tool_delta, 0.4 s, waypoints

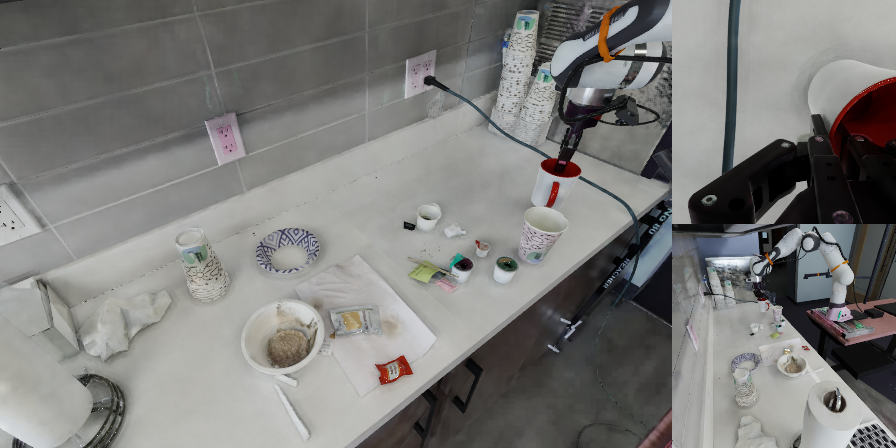R 545 530 791, -5 100 -7, -52 -9 -85, 9. Camera 648, -4 66 75, 100 6 0

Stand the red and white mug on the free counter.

R503478524500501499491
